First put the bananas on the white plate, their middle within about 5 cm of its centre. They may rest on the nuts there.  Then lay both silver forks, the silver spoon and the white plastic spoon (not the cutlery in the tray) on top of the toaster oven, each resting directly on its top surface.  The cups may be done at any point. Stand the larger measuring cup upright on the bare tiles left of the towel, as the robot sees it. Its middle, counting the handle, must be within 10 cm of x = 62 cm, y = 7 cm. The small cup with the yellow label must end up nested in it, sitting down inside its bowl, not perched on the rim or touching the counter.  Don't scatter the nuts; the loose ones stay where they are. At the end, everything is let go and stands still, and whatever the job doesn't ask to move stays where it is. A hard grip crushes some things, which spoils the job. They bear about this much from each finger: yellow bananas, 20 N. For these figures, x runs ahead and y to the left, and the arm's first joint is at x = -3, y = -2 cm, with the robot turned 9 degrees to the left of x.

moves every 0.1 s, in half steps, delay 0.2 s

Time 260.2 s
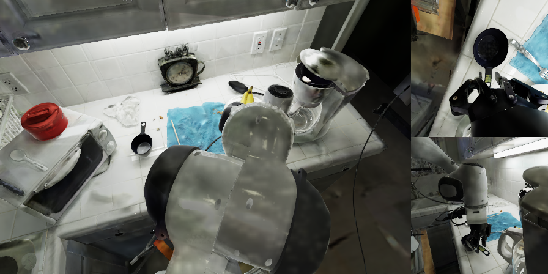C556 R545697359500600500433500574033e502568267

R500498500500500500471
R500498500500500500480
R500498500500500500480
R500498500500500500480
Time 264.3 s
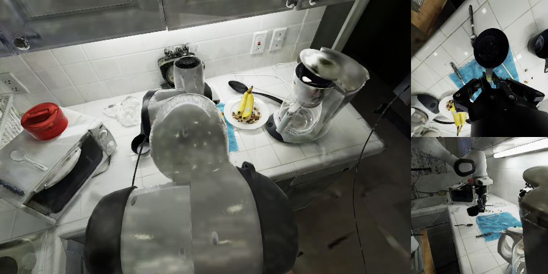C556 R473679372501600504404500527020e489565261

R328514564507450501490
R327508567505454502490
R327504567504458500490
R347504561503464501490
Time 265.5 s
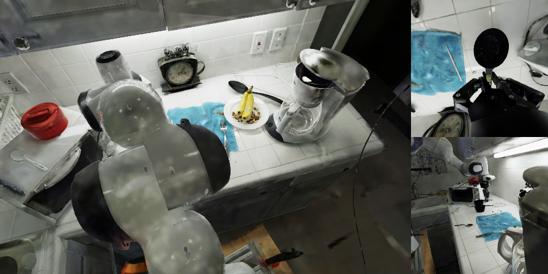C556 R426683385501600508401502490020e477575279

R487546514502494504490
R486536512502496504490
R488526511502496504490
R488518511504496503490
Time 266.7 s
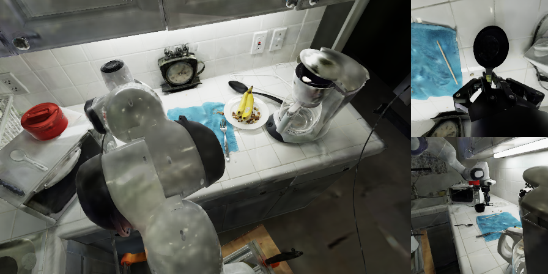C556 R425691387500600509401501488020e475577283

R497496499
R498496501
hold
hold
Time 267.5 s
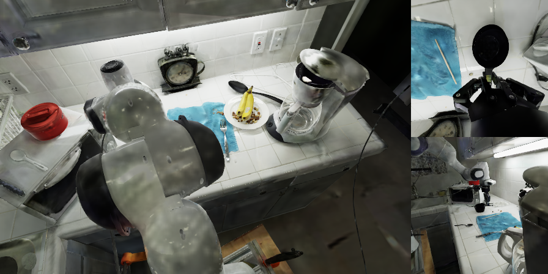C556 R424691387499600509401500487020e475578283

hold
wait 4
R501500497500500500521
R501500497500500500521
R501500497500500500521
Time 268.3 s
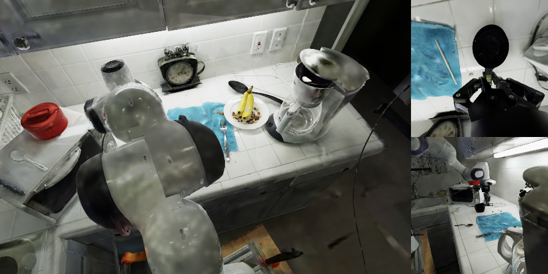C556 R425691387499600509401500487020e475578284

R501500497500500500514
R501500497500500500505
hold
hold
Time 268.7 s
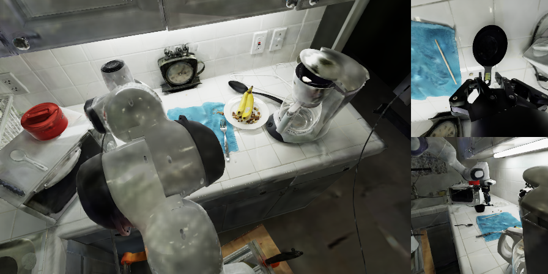C556 R425691387499600509401500487041e475578283

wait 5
R502480499
R504462498
R525440496
R547424496
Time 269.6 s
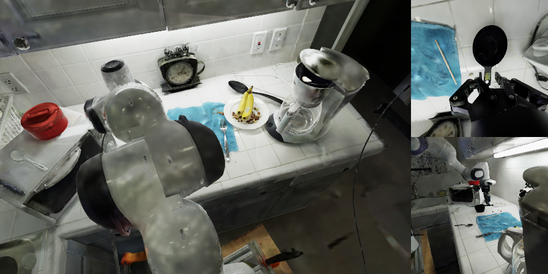C556 R425690386499600508401500487040e476577283

R595434492497502499489
R632452486497502499489
R664482478497502499491
R679506473497502499500
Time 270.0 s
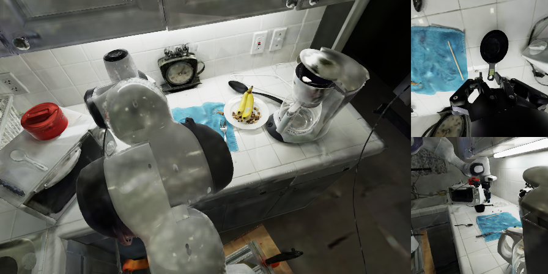C556 R435680387499600507401500488029e480574279

R679522468496502500500
R675528468497504499500
R670532473498504501500
R668532476
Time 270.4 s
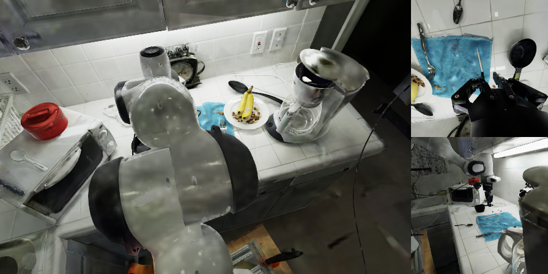C556 R463682384500600503401500489028e486570274

R667534479500502500500
R665532480
R658530484502502499500
R650528485
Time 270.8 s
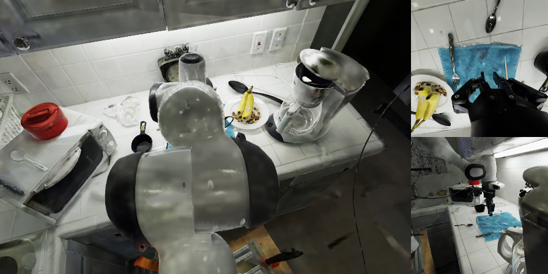C556 R490688380500600499400500491028e492570273

R622524491
R595520496504500498500
R554516504
R524512508
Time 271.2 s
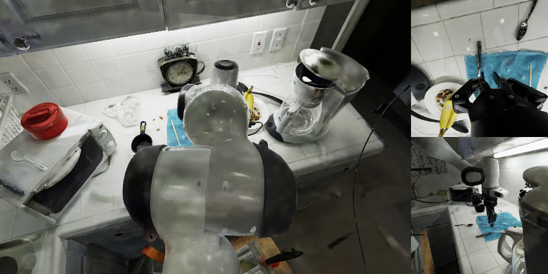C556 R511691377500600499400500492028e496570273

R508508512
R504506512
R504506512
R504506512
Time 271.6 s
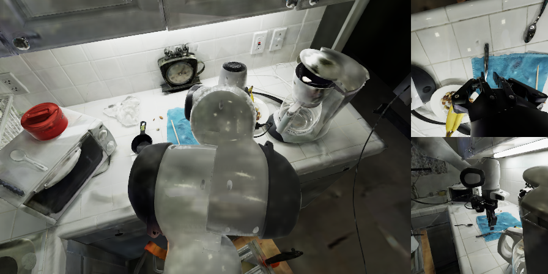C556 R513691377500600498400500491028e497570274

R503506510
R503506505
R501504502
hold
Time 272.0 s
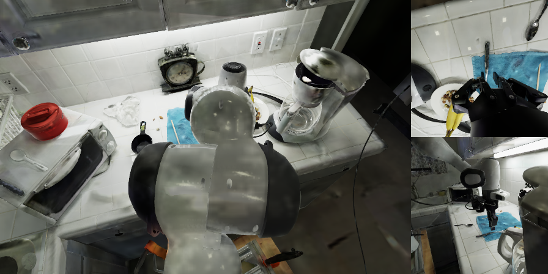C556 R514692378500600500400500491028e497570274

hold
hold
hold
R500516500
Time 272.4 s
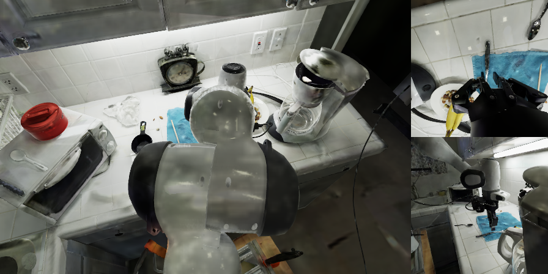C556 R514693378501600500400501491028e497570275

R500534500500502500500
R500546500
R498550501
R499542503
R499532503
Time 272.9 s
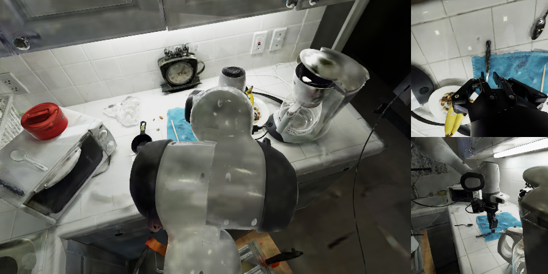C556 R514697378501600500400501492028e497571276

R499516503
R499506503
R497500504499502503471
R497500504499502503471
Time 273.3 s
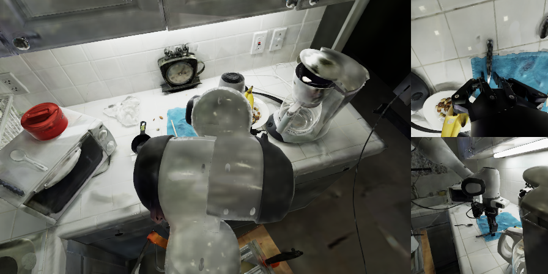C556 R514701378501600500400501492028e497572279

R499500503500502500474
R499500503500500500482
R501500502500500500489
R501500502500500500489
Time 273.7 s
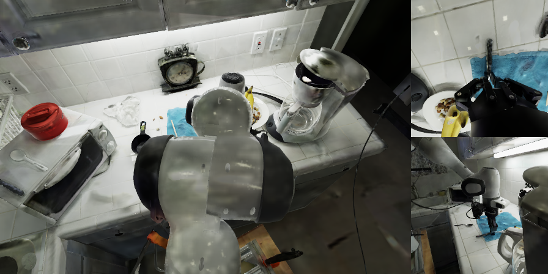C556 R514701378500600500400500493011e497572279

R501500502500500500489
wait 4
R501480502
R501460502
R500440500
R500426496
R500438491
R500456487
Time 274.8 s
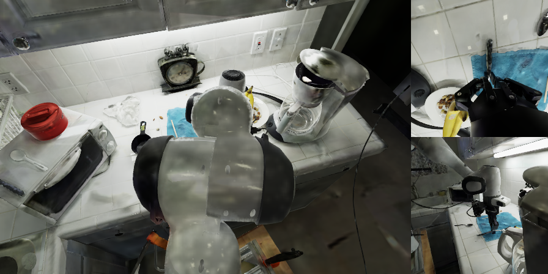C556 R514697380500600501400500492011e497572277

R500474487
R502486486
R502490486
R502490486
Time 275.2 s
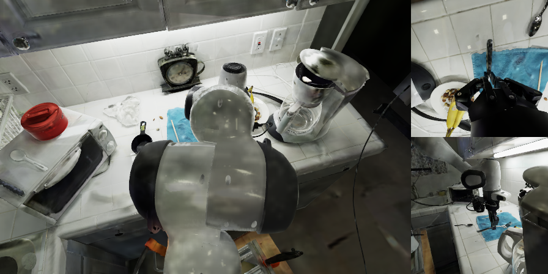C556 R514693380500600502400500492011e497571275

R501490488
R503490492
R503494494
R503498496
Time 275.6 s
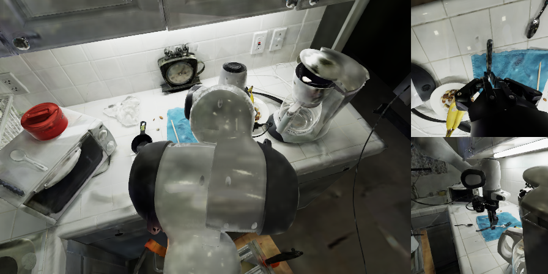C556 R513692379500600500400500492011e497570275

hold
R501504497
R501504497
R501504497
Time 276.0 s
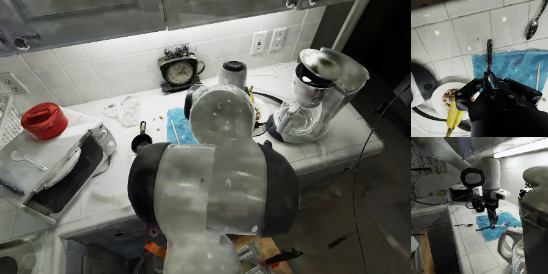C556 R514691378500600500400500492011e497570274

hold
hold
hold
hold
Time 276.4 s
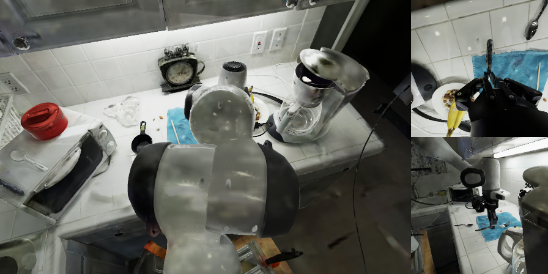C556 R514691378500600500400500493011e497570274

hold
R481490494500498500490
R464482487
R424462470500492500490
R389446456500486500490
R361430439500482500490
R351422429500480500490
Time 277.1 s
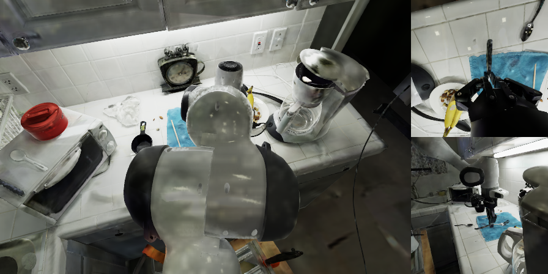C556 R504687375501600500401501488011e495568268

R349418421500476500490
R352418419500474500490
R356420417500472500490
R357424419500472500490
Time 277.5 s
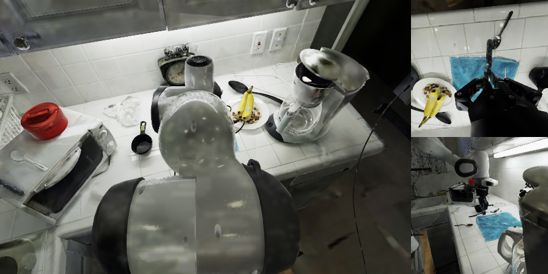C556 R483677367500600500402500478011e492564258

R357426419500470500490
R357426419498468501490
R355426420498468501490
R353426421496468502490
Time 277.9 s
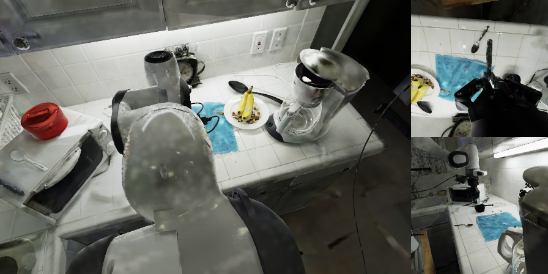C556 R461666356502600500407502463011e490562246

R350426422497466504490
R345424427497466504490
R343424431496466505490
R339424432496466505490
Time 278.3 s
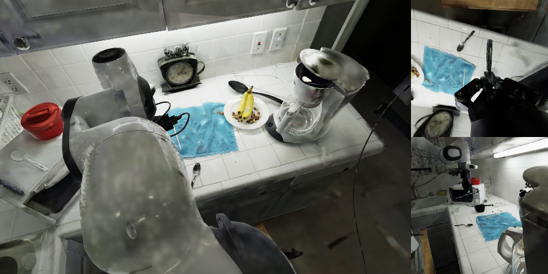C556 R440656344503600501415503447011e490562238

R335428434493466504490
R334430435493466504490
R327438441493466504490
R320444444491466505490
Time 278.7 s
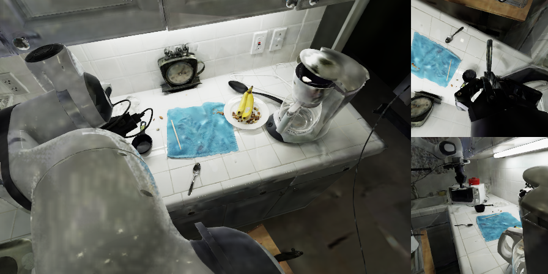C556 R419645332504600503426505433011e488562237

R313454452490468503490
R311462460489468501490
R306472472489470501490
R303482480489470501490
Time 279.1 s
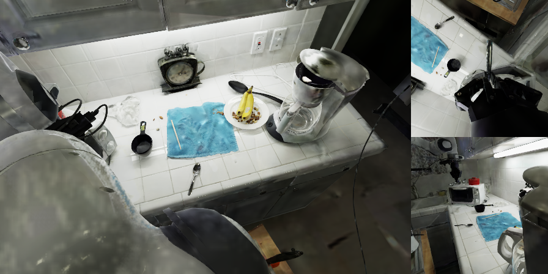C556 R392637321502600503440504420011e481563244

R300498491489472501490
R298512496491474500490
R314532506491480500490
R332550510488484499490
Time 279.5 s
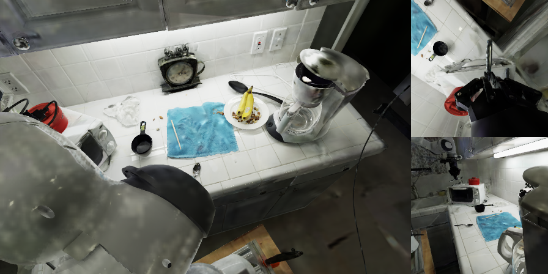C556 R369635318502600504451504413011e471567255

R376562512488488499490
R412568512489492501490
R446556508491496500490
R464542505495496503490
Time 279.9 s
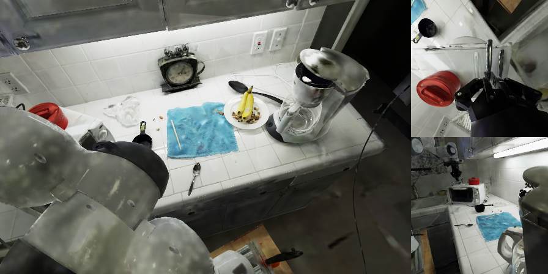C556 R351644319503600502457503410011e459575267

R470520502496498505490
R474508498497498504490
R476502497
R476500497
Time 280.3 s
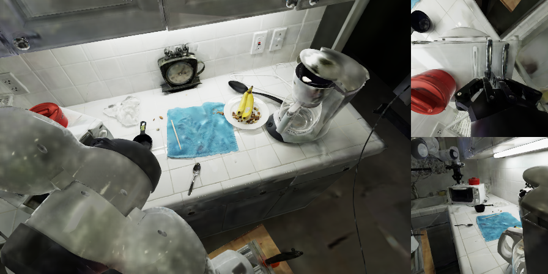C556 R350650320504600500458502409011e456578270

R476500497
R476502497
R478502498
R484504499
R491504500
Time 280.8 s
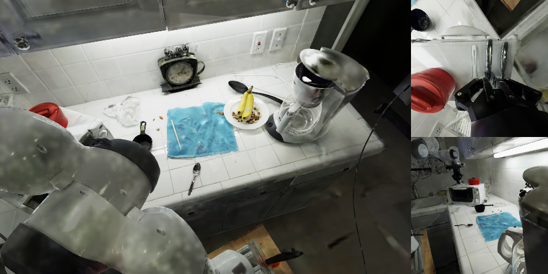C556 R348649319503600500458502409011e455578270

hold
hold
R504498498
R504496498
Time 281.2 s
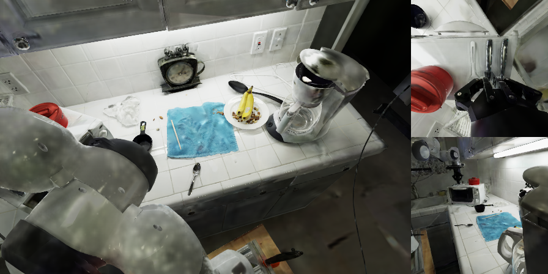C556 R346650320503600499458501409011e454579271

R504498498
R505498497
R505498497
R505498497
R505498497
R505498497
R505498497500500500518
R504498498500500500518
R504498498500500500518
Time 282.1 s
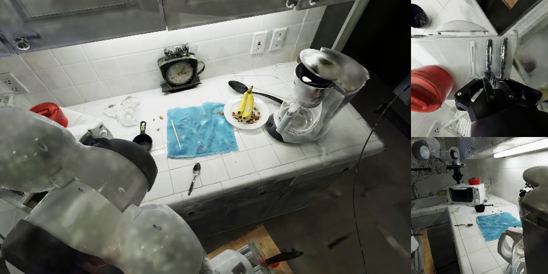C556 R346650320502600499458500409011e454579271

R504500498500500500517
R504500498500500500508
R504502498
R504504498
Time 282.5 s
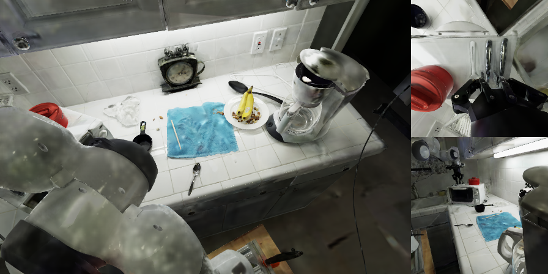C556 R346649320502600500458501409030e454579271

R504504498
R504504498
R504502498
R503502501
hold
R501480502
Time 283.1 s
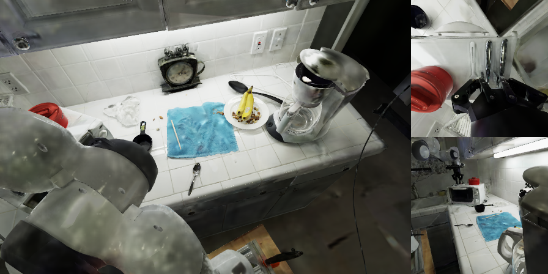C556 R347650319503600500459501409029e454579271

R499460503
R517440502499504503500
R535426502498510501500
R581434505498518501500
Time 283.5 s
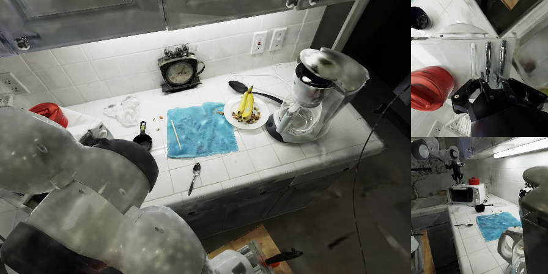C556 R348647319502600500458501409029e456577270

R621450507501526502500
R661480507503536501500
R685506506504542500500
R691530505507548501500
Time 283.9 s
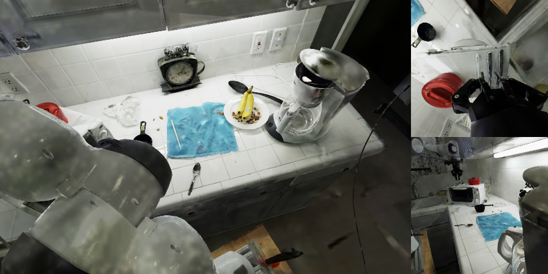C556 R361637321502600498449499414029e465572263

R692546502510552502500
R687562500510556502500
R682570500511558503500
R674578502509560504500
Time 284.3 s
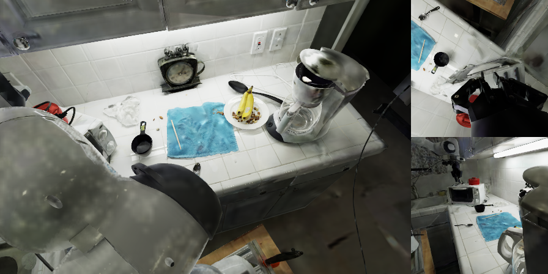C556 R389642323502600499429501430029e479564248

R667582506509560504500
R662584509510560506500
R656584510512560505500
R652586511511560503500
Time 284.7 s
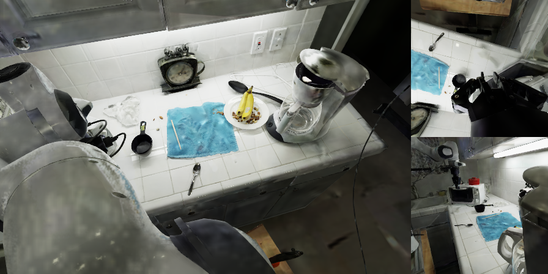C556 R416655324502600500410502456029e488562234

R649584513511558503500
R646584517509556504500
R645584520509554504500
R645584524508550503500
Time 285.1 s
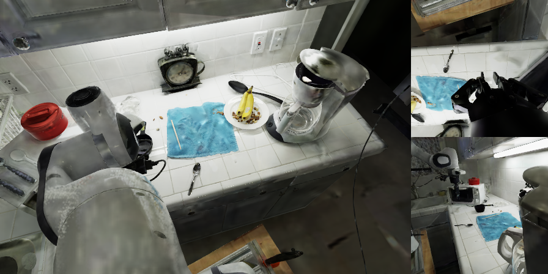C556 R441670326502600502401502486029e492563225

R644584527510546502500
R639580529509538500500
R637578530508534498500
R610562529505524497500
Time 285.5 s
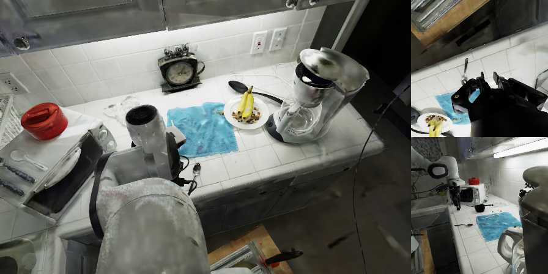C556 R464684328500600504401500512029e493563224

R585550530504516498500
R546530528503506496500
R521514527
R505504527
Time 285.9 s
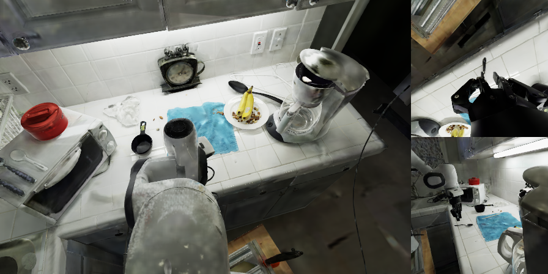C556 R480693329500600506403499525029e492563226

R501498524503496496500
R501496524503496496500
R500498522
R498498519
